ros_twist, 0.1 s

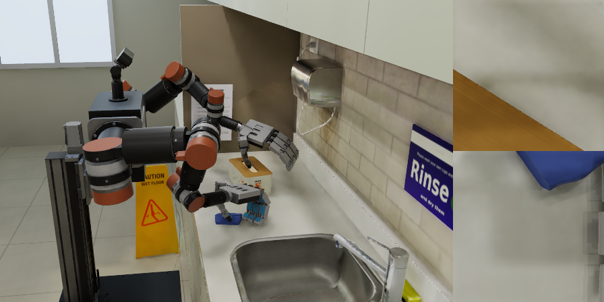R 424 -262 17, -7 -4 -100, -100 -6 7, 37, tips -100 -64 137, -101 -115 137, -74 -128 132, -48 -146 130. L 578 33 117, 18 35 -92, 97 -21 11, 144, tips -104 36 147, -158 206 126, -126 220 127, -95 235 127. Camera 173 -1768 840, 13 93 -34, 99 -14 0

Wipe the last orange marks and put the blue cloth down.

right_twist: {linear: {x: -0.005, y: 0.000, z: -0.004}, angular: {x: 0.01, y: -0.08, z: -0.01}}
right_gripper: {position: 0.035}
right_thumb: {thumb_x: 0.000, thumb_y: 0.000, thumb_z: 0.000}
right_index: {index_x: 0.000, index_y: 0.000, index_z: 0.000}
right_middle: {middle_x: 0.000, middle_y: 0.000, middle_z: 0.000}
right_ring: {ring_x: 0.000, ring_y: 0.000, ring_z: 0.000}
left_twist: {linear: {x: 0.000, y: 0.000, z: 0.000}, angular: {x: 0.00, y: 0.00, z: 0.00}}
left_gripper: {position: 0.144}
left_thumb: {thumb_x: 0.000, thumb_y: 0.000, thumb_z: 0.000}
left_index: {index_x: 0.000, index_y: 0.000, index_z: 0.000}
left_middle: {middle_x: 0.000, middle_y: 0.000, middle_z: 0.000}
left_ring: {ring_x: 0.000, ring_y: 0.000, ring_z: 0.000}
